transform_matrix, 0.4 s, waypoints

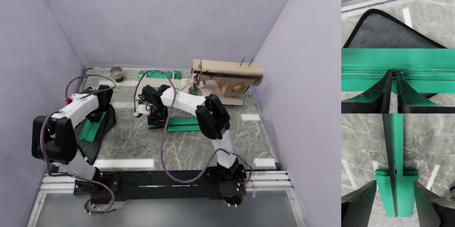R 289 -20 66, 0 16 -99, 100 -2 0, 60. L 308 345 106, 17 73 -67, 96 -28 -6, 10. Camera -134 -8 861, 51 -7 -86, -9 -100 2
right matrix: 0.024 1.000 0.000 0.289 0.987 -0.024 0.161 -0.020 0.161 -0.004 -0.987 0.066; gripper: 0.060
left matrix: 0.230 0.959 0.167 0.308 0.630 -0.277 0.726 0.345 0.742 -0.062 -0.667 0.106; gripper: 0.010

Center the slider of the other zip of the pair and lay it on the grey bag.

right matrix: 0.030 1.000 -0.006 0.291 0.988 -0.029 0.154 -0.018 0.154 -0.011 -0.988 0.042
left matrix: 0.232 0.958 0.168 0.286 0.632 -0.280 0.723 0.351 0.739 -0.061 -0.670 0.065; gripper: 0.000
